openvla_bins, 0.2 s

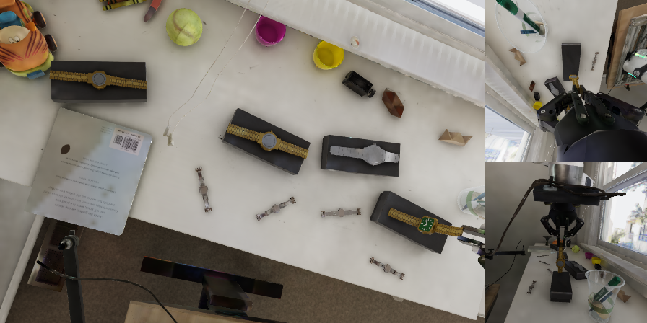R 364 120 623, -48 -11 87, -46 88 -15, 15. Camera 709, 21 -7 -98

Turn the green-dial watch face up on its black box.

133 133 143 130 125 129 1
